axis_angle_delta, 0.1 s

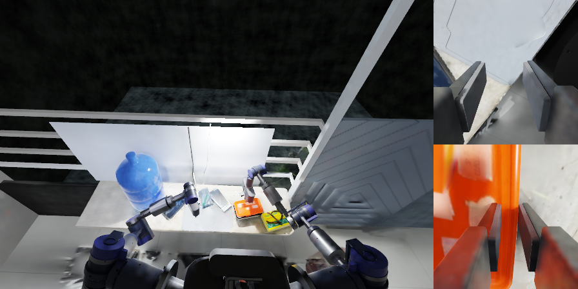R 571 -153 95, -5 -2 -100, 97 22 -5, 14. L 436 222 162, 0 1 -100, -84 -55 -1, 30. Camera -116 64 1354, 70 1 -71, 3 -100 1

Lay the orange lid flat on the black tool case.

right position: -0.2 0.0 -0.6; rotation: -0.02 0.50 0.86 1.1; gripper: 0.0
left position: 0.0 0.0 0.0; gripper: 3.0
